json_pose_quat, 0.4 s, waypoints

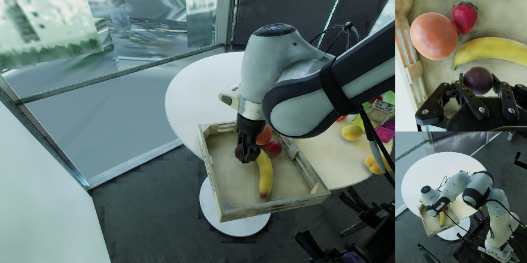R 541 145 41, -2 -1 -100, -87 49 1, 55. Camera 315 453 503, 59 -37 -72, -53 -85 0
{"arm": {"position": [0.541, 0.145, 0.041], "rotation": [0.011, 0.506, -0.862, -0.001], "gripper": 0.055}}

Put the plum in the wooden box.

{"arm": {"position": [0.548, 0.150, 0.028], "rotation": [0.002, 0.506, -0.862, -0.004], "gripper": 0.016}}
